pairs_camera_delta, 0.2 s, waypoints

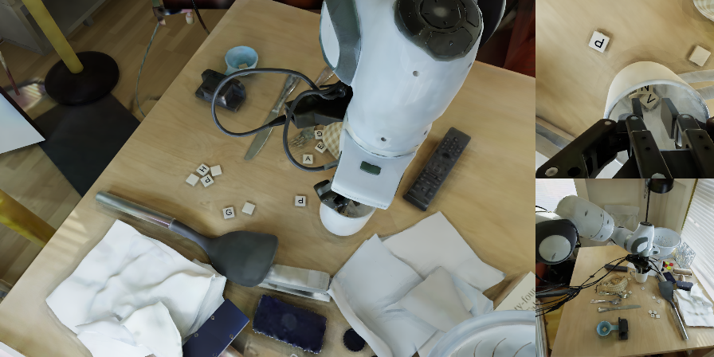R 129 36 575, 0 47 88, 92 -35 19, 24. Camera 596, 0 -47 -88

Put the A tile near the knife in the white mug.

position x=+0 y=-24 z=-44 rotation rx=+0.1 ry=-6.3 rz=-12.5
